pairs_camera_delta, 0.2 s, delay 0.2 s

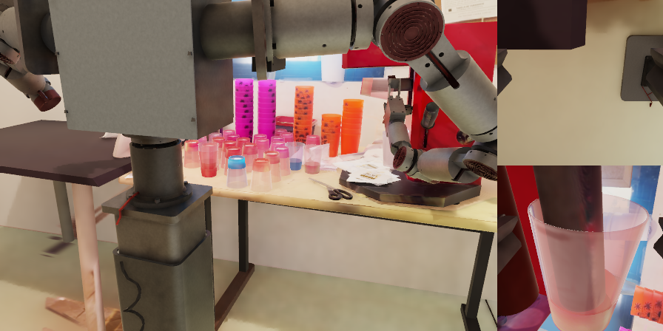R 441 -237 1202, 18 -63 75, 9 77 63, 81. L -501 -114 1264, -1 96 28, 94 11 -32, 82. Camera 456, -1 -95 -30

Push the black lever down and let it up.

R: position x=-2 y=+11 z=-10 rotation rx=-0.6 ry=+1.5 rz=-1.4 grip=+1 | L: position x=+0 y=+0 z=+0
